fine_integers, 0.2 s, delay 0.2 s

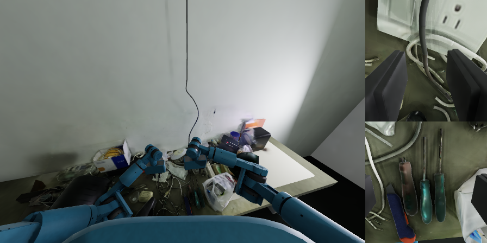R 486 -65 173, 3 1 -100, 10 -100 0, 71. L 501 213 100, 0 -1 -100, 9 -100 1, 28. Base. Camera 54 -2 867, 85 1 -53, 0 -100 -3
48637,-6549,17264,-31331,-1491,-485,7149,50069,21268,9954,31330,1393,-34,2824,0,0,0

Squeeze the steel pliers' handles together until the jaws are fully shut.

48648,-6554,17284,-31325,-1481,-483,7200,52919,21553,6836,31385,-511,-1,2004,0,1,-7
